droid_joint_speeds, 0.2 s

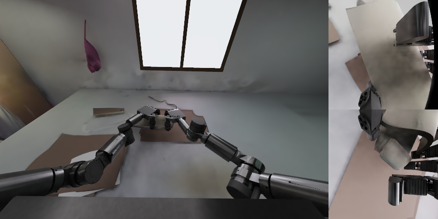R joints -58 112 -130 50 111 26 77, 639 -43 99, -1 25 -97, -98 21 7, 91, tips -59 -40 149, -93 -156 147, -53 -149 141, -6 -90 64. L joints -125 -108 -101 37 -84 -19 -61, 662 93 99, -14 -7 -99, 99 -3 -14, 115, tips -59 53 145, -93 189 127, -63 201 127, -11 105 33. Torso joints 47. Base. Camera 52 -1 696, 79 0 -61, 1 -100 1

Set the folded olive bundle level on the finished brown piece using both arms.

[0.00, 0.00, 0.00, 0.00, 0.00, 0.00, 0.00, 0.52, 0.000, 0.000, 0.000, 0.000, 0.000, 0.000, 0.000, 0.000, 0.000, 0.000, 0.000, 0.000, 0.00, 0.00, 0.00, 0.00, 0.00, 0.00, 0.00, 0.37, 0.000, 0.000, 0.000, 0.000, 0.000, 0.000, 0.000, 0.000, 0.000, 0.000, 0.000, 0.000, 0.000, -0.004, -0.049, 0.00]
